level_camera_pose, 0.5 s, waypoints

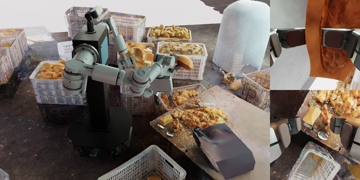R 233 1139 1473, 21 97 15, 92 -14 -38, 89. L 398 931 1891, 65 -63 43, 56 78 28, 5. Camera 1675, 0 56 83, 100 0 0
R558785618521597515592486462089 L599733723565437543556578528005

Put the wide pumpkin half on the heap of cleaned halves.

R558785618521597515591486462089 L601727748550455574545586523000
